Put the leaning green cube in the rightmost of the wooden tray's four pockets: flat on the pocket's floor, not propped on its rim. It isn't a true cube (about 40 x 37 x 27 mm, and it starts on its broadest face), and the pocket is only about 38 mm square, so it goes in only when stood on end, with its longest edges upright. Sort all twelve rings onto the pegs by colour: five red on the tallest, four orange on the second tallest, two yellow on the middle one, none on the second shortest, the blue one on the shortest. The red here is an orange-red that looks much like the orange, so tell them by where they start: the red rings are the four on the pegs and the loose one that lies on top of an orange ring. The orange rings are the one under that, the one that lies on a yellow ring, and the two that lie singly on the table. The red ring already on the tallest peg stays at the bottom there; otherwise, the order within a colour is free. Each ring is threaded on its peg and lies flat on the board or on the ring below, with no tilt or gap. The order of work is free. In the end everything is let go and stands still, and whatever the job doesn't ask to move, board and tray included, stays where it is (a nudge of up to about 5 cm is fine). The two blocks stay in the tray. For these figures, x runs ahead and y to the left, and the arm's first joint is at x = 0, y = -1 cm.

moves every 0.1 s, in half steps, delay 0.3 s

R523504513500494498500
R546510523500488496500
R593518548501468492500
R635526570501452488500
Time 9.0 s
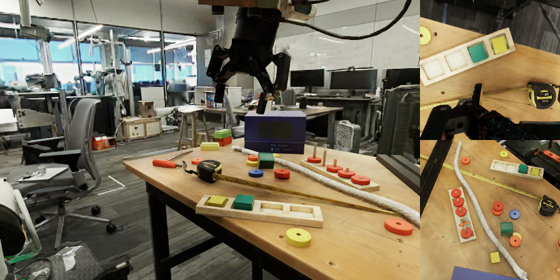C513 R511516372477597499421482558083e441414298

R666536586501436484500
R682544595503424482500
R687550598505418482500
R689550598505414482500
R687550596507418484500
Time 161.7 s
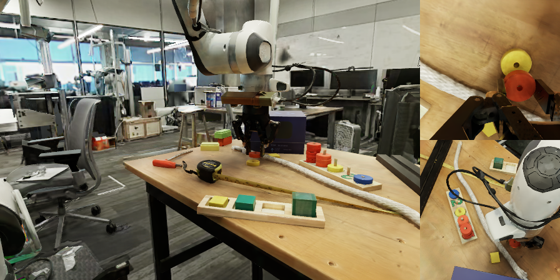C513 R532549438501600501412501547036e473437342

R649444414496414504490
R655480420494416506490
R656498428494418506490
R615540457497432508490
R575574481499446508490
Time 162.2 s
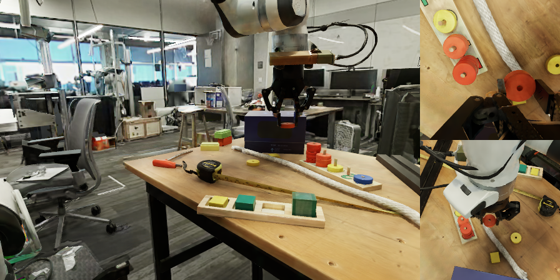C513 R557530423503600501400503502036e477435336

R534580500499466508490
R513570513500480506490
R507536520502488502490
R507506516502492500490
R509488511502494500490
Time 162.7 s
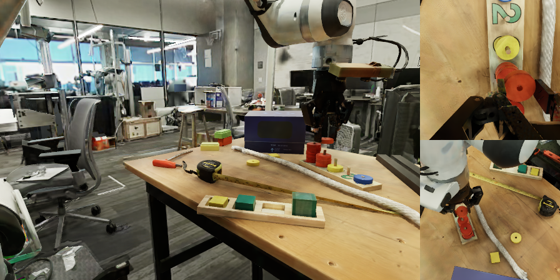C513 R571542415500600498404500472036e487442336

R509488509502494500490
R506490508
R506490508
R504492506
R502496504
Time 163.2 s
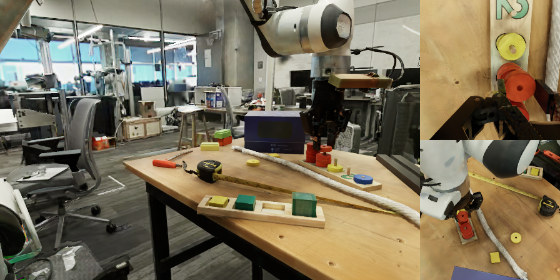C513 R572544417501600499405500470036e488445337

hold
hold
R498500496
R498500494
R498498496
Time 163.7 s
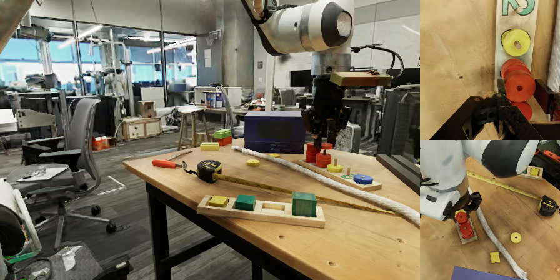C513 R573543418502600500405501468036e488445337

R498498498
hold
hold
hold
hold
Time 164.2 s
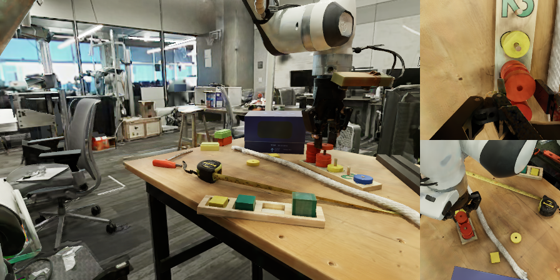C513 R573543417501600499405500468036e489445337

hold
R496502500
R496502500
R496502500
R496502500
R496502498
R496502498
R496506498
R496510498
R496512498
R498512498
R498512500
R500510502
R502508504
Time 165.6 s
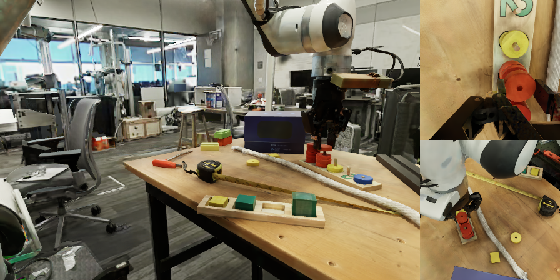C513 R572545417500600499405499468036e489446338

R504508506
R504510506
R504512506
R504512506
R504512506
R504512506
R504512506
R504512506
R504512506
R504512506
R504512506
R504512506
R504512506
R504512506
R504512506
R504512504
R502504502
R502492500
R502492500
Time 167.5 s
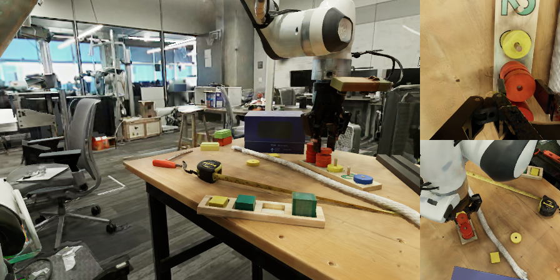C513 R572547418500600499405500468036e490446338

R502492500
R502492500
R500492500
R500492500
R500492498
R500494498
R500494498
R498498496
R494502494
R494502494500502500517
R494500494500502500517
R494502494500502500517
R492502495500502502510
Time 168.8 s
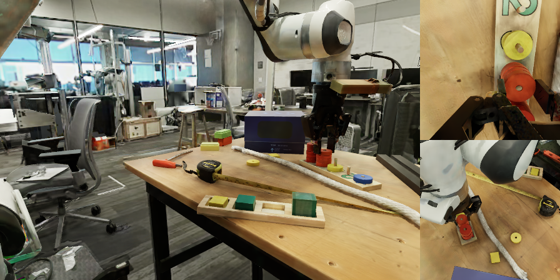C513 R573547418501600499405500468036e490447338

R488476497
R482450497
R433432514
R382422530
R330442539
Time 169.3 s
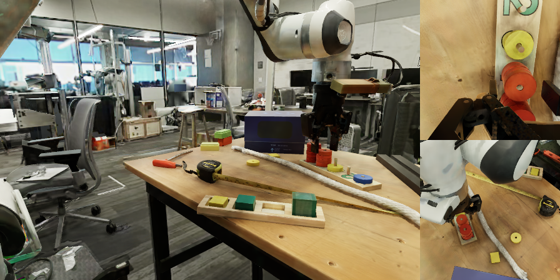C513 R573546419501600500405501468053e488445338

R300464541496500506500
R296504533494500504500
R307534526
R355574513
R400600500
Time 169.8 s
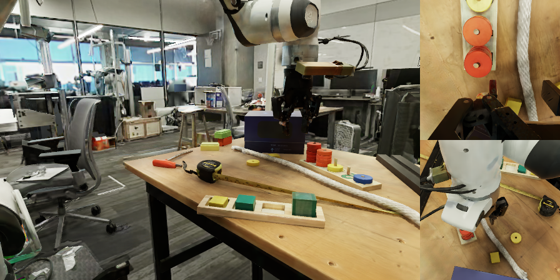C513 R553537429501600501405501468053e480439338

R449596487
R481582483
R497552486
R503528492
R504512494
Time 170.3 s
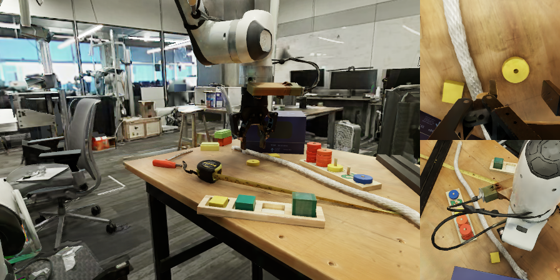C513 R528551434500600500405500469053e473435340

R502504494
R502504494
R502504494
R500504494
R500504496
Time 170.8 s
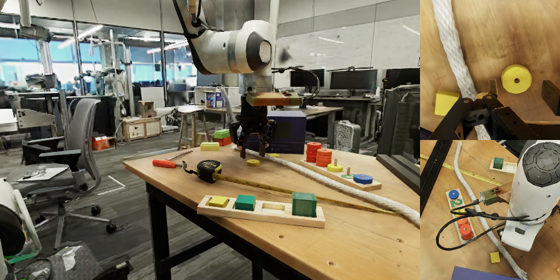C513 R529554433500600500405500469053e474436341

hold
hold
hold
hold
hold
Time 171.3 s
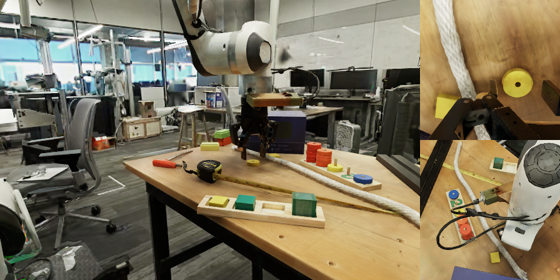C513 R529555432501600499405500469053e474436341

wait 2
R500510502
R500522502
R500524502
R500524502
R500518504
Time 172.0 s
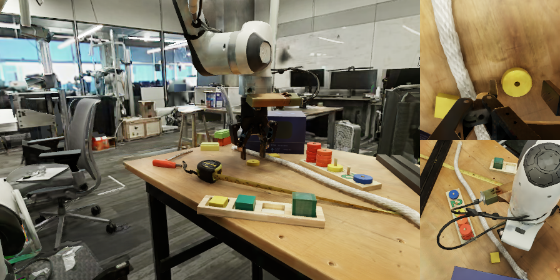C513 R529555432500600499405500469053e474436341

R502512504
R502506504
R502504504
R502504504
R502504504
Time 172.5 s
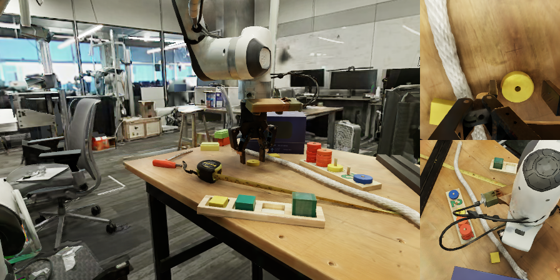C513 R529558432500600499405500469053e475437341

R502504504500500500460
R502504504500500500460
R502502504500500500460
R502500502500500500460
R502478502500500500465
R502454502500500500465
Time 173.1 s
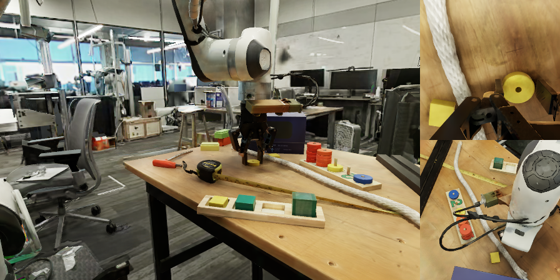C513 R529558432500600500405500469036e475437341

R514410495500500500465
R519370485
R547356459
R574358437
R603396417498498506490
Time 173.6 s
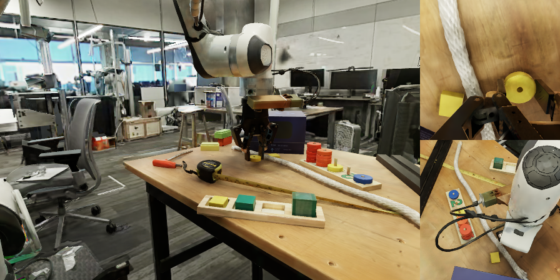C513 R531552434502600501405502469036e475436340

R621436410499496508490
R629470410499494510490
R629488416499494510490
R626506428499494510490
R622518438501494510490
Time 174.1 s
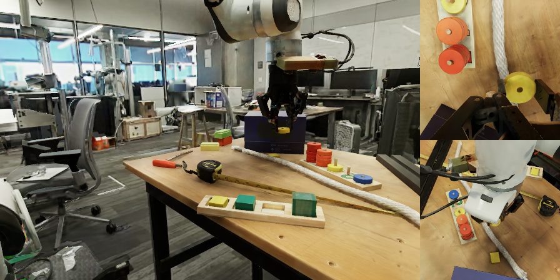C513 R553533421505600500404505472036e476433334

R588548460501492510490
R557572478501492510490
R522572497501492510490
R507562510503492508490
R501534514504494506490
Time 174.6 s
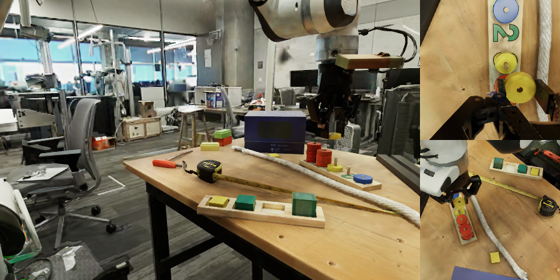C513 R575538407504600498404503472036e485438333

R501510512506494504490
R501494512506494504490
R499488510506494504490
R499488510504494504490
R497490508504494504490
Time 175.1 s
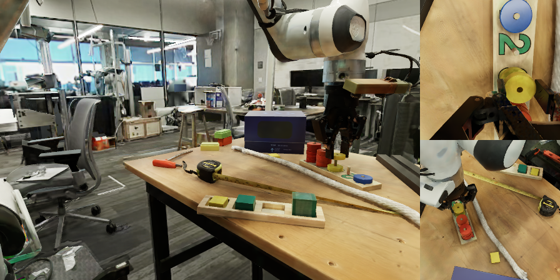C513 R576547407502600497404501472036e489443334

R496494504504496504490
R496496500
R498498496
R498498496
R498498496
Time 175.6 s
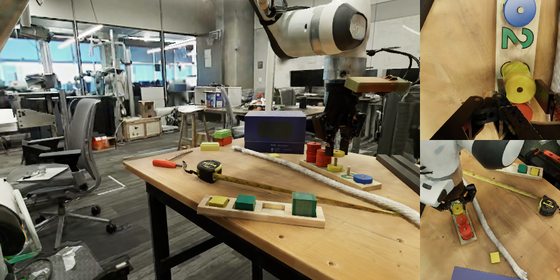C513 R576546409501600500405501470036e489443334

R498498496
R496498496
R496498498
R496498498
R496498498
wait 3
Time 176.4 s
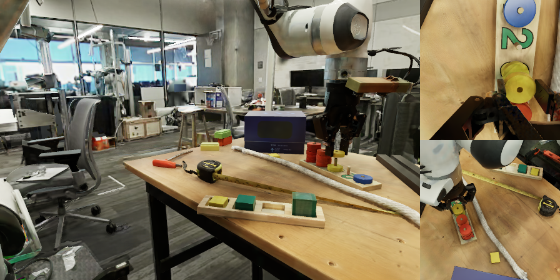C513 R576546409500600500405500469036e489443334

R498504498
R498510496
R496512496
R496516496
R498518498
R498518498
R502518500
R504518502
R504520502
R504520504
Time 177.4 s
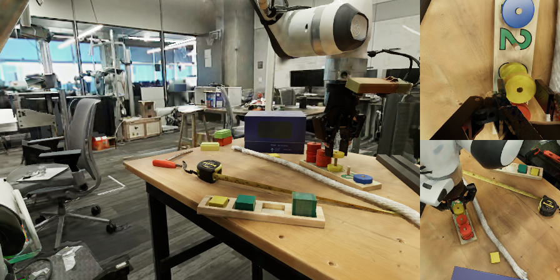C513 R576547408500600500405500469036e489443334

R504518504
R504516504
R506514504
R506514504
R506514504
R506512506
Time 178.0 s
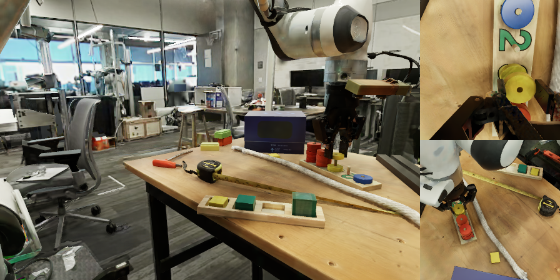C513 R575548408499600500405499469036e489444335

R506510506
R506510506
R506510504
R504510504
R502506502
R502496502
R502488502
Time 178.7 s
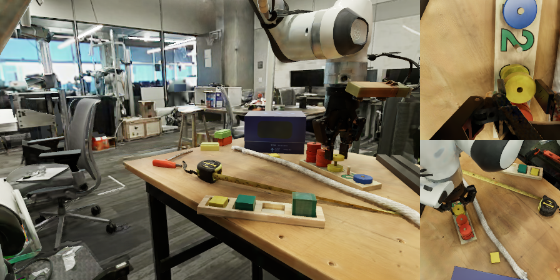C513 R576549408500600500405500469036e490444335

R500486500
R500488500
R498490498
R496492496
R496494494
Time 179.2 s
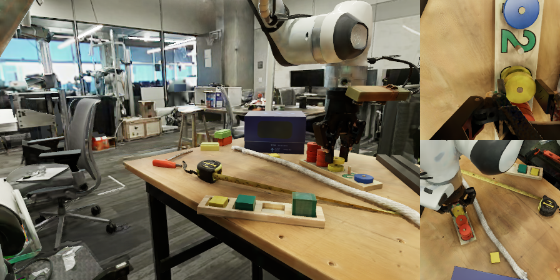C513 R577550409500600500405500469036e490445335

R494496494
R494496494
R494498494
R494500494
R494500494
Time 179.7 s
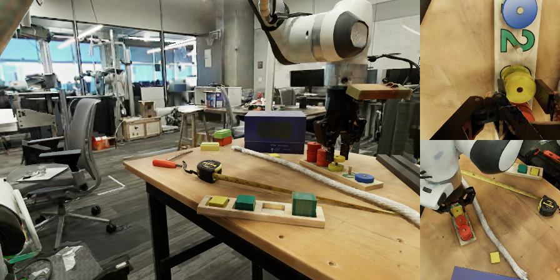C513 R577549409501600501405501469036e490445335

R494500494
R492514493
R492528493
R492526495498500500517
R498520498500500500517
R502512502500500498517
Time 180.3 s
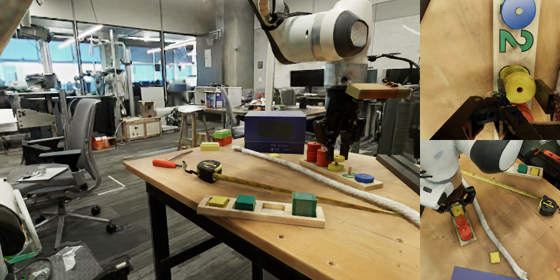C513 R576550409500600500405500469036e490445335

R506510504502500496510
R508484503
R508460503
R508422503
R506394504
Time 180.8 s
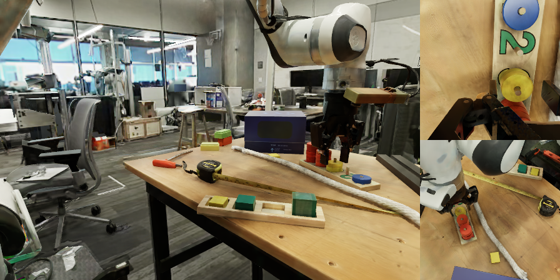C513 R575552408499600499405498469053e489444335

R502392502
R500404502
R500442502
R502474504
R502498506
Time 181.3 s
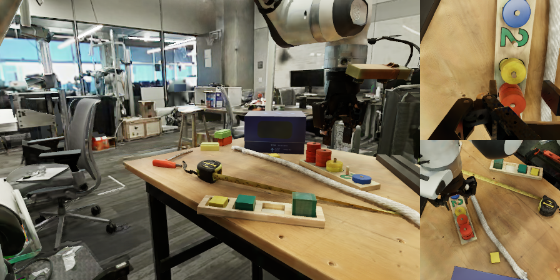C513 R576536408501600500405501469053e486440333

R504506506
R505506508
R505506508
R506506508
R507504510
R507504510
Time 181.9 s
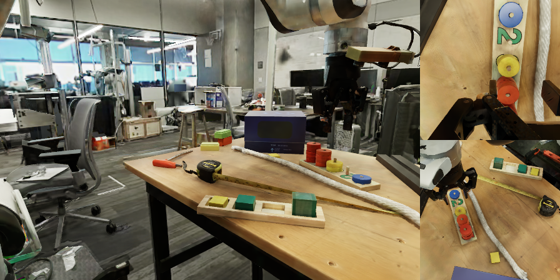C513 R575532407501600500405501469053e485438332

R506502508
R504500504
hold
hold
hold
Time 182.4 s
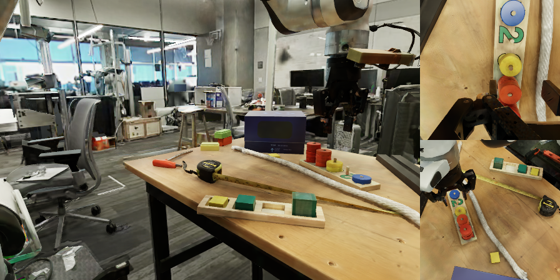C513 R576533408501600500405500469053e486439333

hold
hold
hold
hold
hold
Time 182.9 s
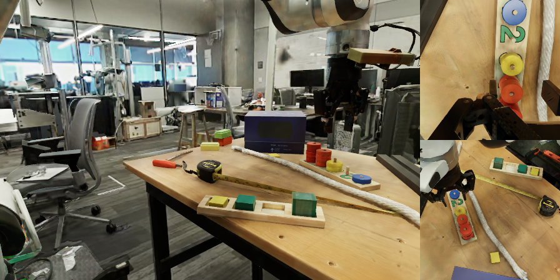C513 R576532409501600500405501469053e486440333

hold
hold
hold
hold
hold
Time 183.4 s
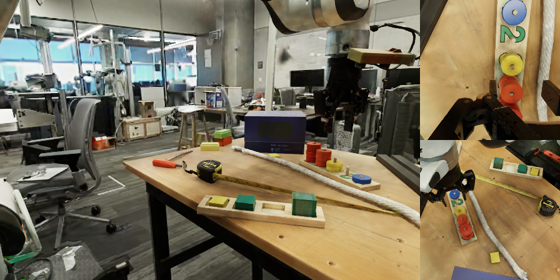C513 R576532409501600500405501469053e486440333

hold
hold
hold
hold
hold
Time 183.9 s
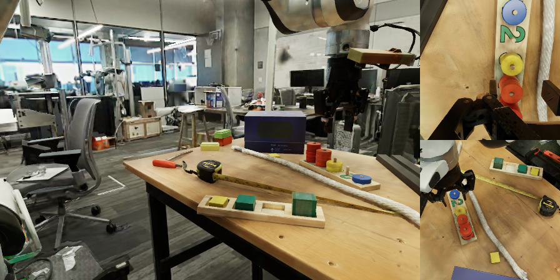C513 R576532409501600500405501469053e486440333

done
